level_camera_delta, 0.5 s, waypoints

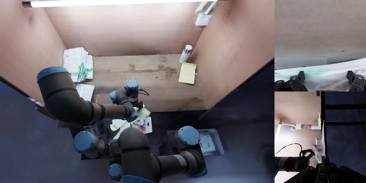R -7 1077 217, 45 0 89, 0 100 0, 2. L -30 1064 399, 1 99 -15, 100 0 6, 88. Camera 1068, 0 88 47, 100 0 0

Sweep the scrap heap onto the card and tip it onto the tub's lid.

R500500500500500500498 L501499483499500500500
